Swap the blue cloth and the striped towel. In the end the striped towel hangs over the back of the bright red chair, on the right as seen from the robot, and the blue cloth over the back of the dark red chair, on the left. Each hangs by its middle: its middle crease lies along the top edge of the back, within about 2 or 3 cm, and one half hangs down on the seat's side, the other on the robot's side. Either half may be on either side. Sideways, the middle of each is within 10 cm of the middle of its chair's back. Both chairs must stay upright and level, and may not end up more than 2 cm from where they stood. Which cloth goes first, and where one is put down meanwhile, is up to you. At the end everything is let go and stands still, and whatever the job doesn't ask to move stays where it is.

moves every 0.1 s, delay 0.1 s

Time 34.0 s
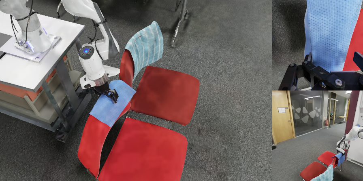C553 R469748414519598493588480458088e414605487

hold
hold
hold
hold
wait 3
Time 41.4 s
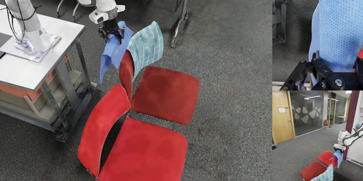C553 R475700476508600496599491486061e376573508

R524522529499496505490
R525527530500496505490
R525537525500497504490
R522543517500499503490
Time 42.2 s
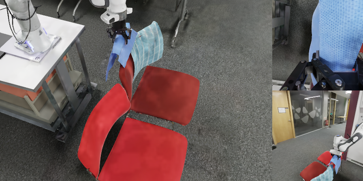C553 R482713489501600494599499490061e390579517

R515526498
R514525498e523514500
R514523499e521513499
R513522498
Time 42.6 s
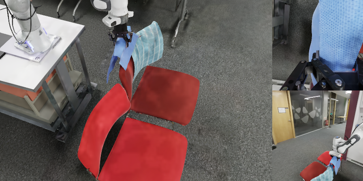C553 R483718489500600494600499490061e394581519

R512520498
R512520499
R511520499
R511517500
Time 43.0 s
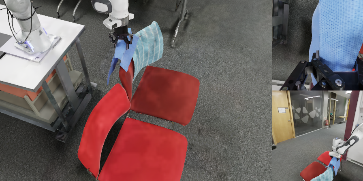C553 R483721488500600493600499490061e396582519

R510514499
R510512500
R510511500
R510510500
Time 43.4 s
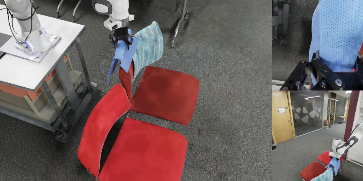C553 R484722488500600493600500490061e397583519

R510511500
R508510499
R506508499
R503504500
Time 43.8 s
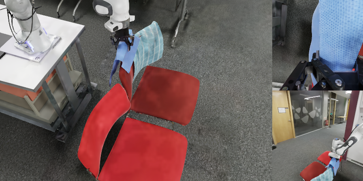C553 R485724488501600495600498491061e399584519

R502501501
R500498501
R500497501
R499497500
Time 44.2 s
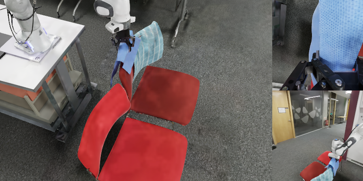C553 R486725488502600494600498492061e400586519

R498498500
R498498500
R498498500
R498498501
R498498501
R498498501
R498498501
R497498501
R497499501
R497500500
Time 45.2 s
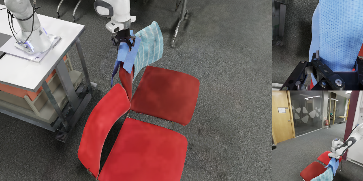C553 R487725488502600495600497492061e400585519

R497500500
R497500500
R498500500
hold
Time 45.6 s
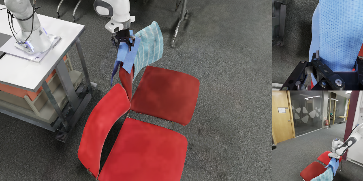C553 R486725488502600495600497491061e400585519

hold
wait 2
R501500500499500495490
R502499500498499489490
R504499500498499483490
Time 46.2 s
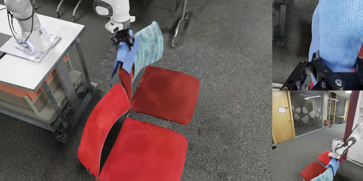C553 R486725488504600494600496491061e399585519

R503499502498499480490
R502499503499499485490
R503499502499499490490
R505498501499500494490
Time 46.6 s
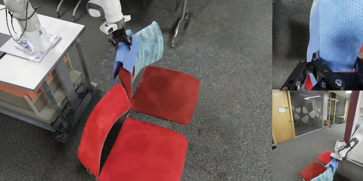C553 R486725488518598493598482492061e397583518

R506498500499500496490
R506498500500500497490
R506498500
R506499500
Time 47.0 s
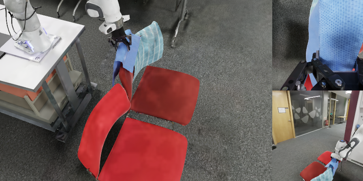C553 R486725488520598493598480493061e397583517

R506499500
R506499501
R506499501
R506499501
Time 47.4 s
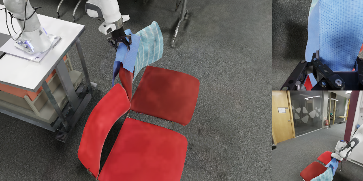C553 R486725488521598494597479493061e396583517

R507502501499500498490
R507505500499500497490
R508506500499500496490
R500500500500500500490
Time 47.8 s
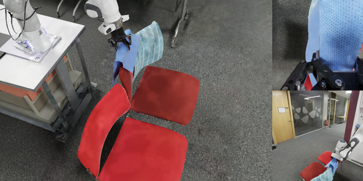C553 R486725488522597494597478493061e396582517

R500500500
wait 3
R503500500
R506501500500500500490
R508501499
R509504499
R511507499
R511508499
R512511499499499499490
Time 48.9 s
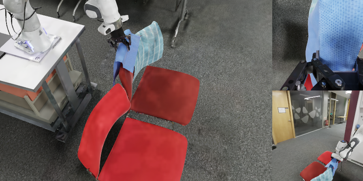C553 R486725488523597494597477493061e396583516

R512514499
R512515499
R513517498
R500500500500500500490
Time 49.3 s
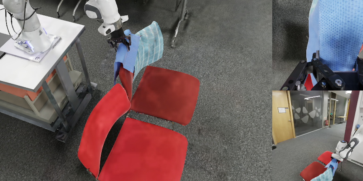C553 R486726488523597494597477494061e397583516

R500500500
hold
hold
hold
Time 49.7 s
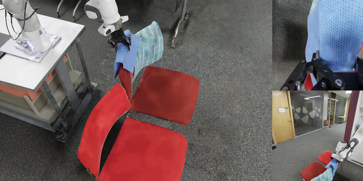C553 R486727489523597494597477494061e397583516

R500497499501499503490
R501494498502498506490
R501493498503497507490
R502492497504496509490
R501492496504495511490
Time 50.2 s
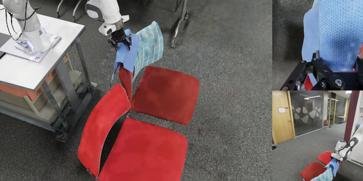C553 R486725488520598496598480494061e397583516

R500494496503495511490
R501496496503494512490
R502498497503494514490
R502500497503494513490
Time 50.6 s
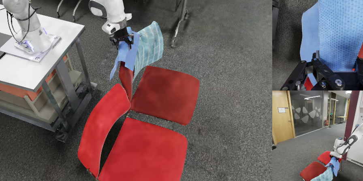C553 R487722489512599501599488497061e396582515

R504502495503494515490
R504505494503494516490
R504508493502494515490
R503513492501496511490
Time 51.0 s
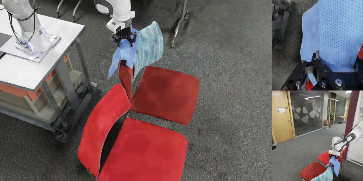C553 R488719490501600507600499501061e398583514

R500518492499497508490
R497519492499498506490
R495519494499498506490
R495518495499498505490
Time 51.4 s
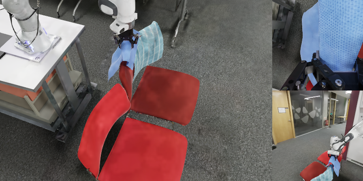C553 R489721489497600508600503503061e401586514

R496516495499498504490
R496517496499498504490
R497517496499499503490
R497517496499499503490
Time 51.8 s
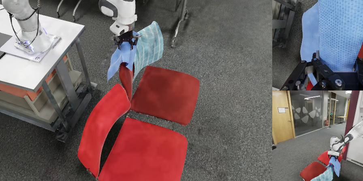C553 R488723489495600507600505504061e402587515

R498515495
R499513495
R500512495
R500511495
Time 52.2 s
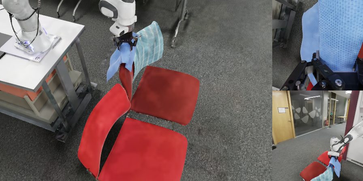C553 R488724489494600507600506504061e403587515

R501510496
R501507496
R501504498
hold
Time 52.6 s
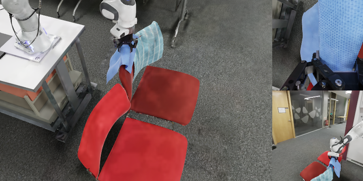C553 R488727488493599507600507504061e405589514

hold
R499497500
R499498500
R499498500
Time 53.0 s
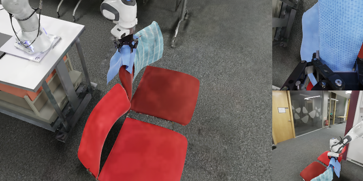C553 R488727488493600506600507505061e405589514

R498498500
R498498500
R499498500
R499498501
R499498501
R499498501
R498498501
R498499501
R498499501
R498500501
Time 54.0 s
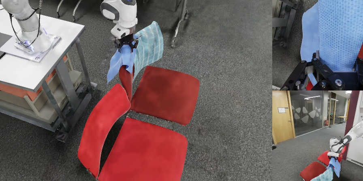C553 R488727488493600506600507505061e405589514

R497500501
R497500501
R497500501
hold
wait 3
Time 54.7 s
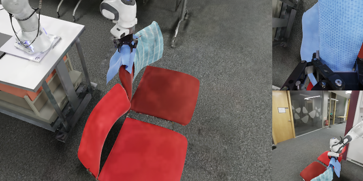C553 R488727488493600507600507505061e405589514

hold
R498502500500501497490
R496503500500502493490
R496503500500502492490
R494503502501502490490
R495503503502503488490
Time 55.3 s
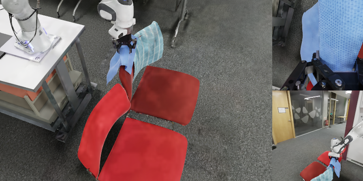C553 R487728487497600505600503503061e403588514

R496503503503502489490
R497504501503503488490
R498506499502504486490
R498506498502503488490
